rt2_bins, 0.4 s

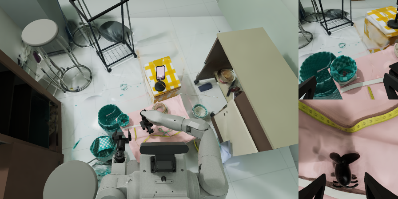R 443 65 44, -23 -10 -97, -39 92 0, 53. L 372 252 242, 93 0 -36, -1 -100 -3, 89. Camera 54 50 1511, 41 0 -91, -3 -100 -1

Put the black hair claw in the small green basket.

0 126 127 116 128 128 128 102 128 128 128 128 128 128 4
